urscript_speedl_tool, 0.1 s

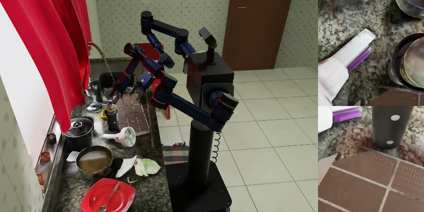R -169 975 1528, -62 66 -43, -56 0 83, 75. L -281 919 1406, -53 82 -21, -36 1 93, 74. Base. Camera 1360, 0 56 83, 100 0 0

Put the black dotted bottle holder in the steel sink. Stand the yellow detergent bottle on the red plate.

speedl(in_tool([0.000, 0.000, 0.000, 0.00, 0.00, 0.00]), a=5) # right
rq_move(0) # right
speedl(in_tool([0.000, 0.000, 0.000, 0.00, 0.00, 0.00]), a=5) # left
rq_move(0) # left
set_base([0.009, -0.046, -0.06])
